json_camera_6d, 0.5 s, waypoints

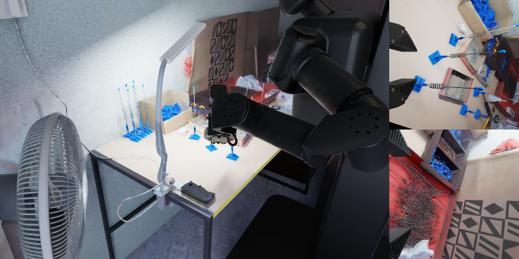R 350 -292 1565, -80 41 44, 24 -45 86, 108. L 85 28 1002, 3 27 96, 100 3 -4, 47. Camera 626, 1 -88 -47
{"right": {"position": [0.350, -0.292, 1.565], "rotation": [-0.552, -0.793, -0.258, 0.244, -0.449, 0.859], "gripper": 0.108}, "left": {"position": [0.085, 0.028, 1.002], "rotation": [0.038, -0.961, 0.273, 0.999, 0.028, -0.041], "gripper": 0.047}}

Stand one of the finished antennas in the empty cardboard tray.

{"right": {"position": [0.350, -0.292, 1.565], "rotation": [-0.552, -0.793, -0.258, 0.244, -0.449, 0.859], "gripper": 0.108}, "left": {"position": [0.112, 0.033, 0.994], "rotation": [0.100, -0.942, 0.320, 0.991, 0.066, -0.114], "gripper": 0.045}}
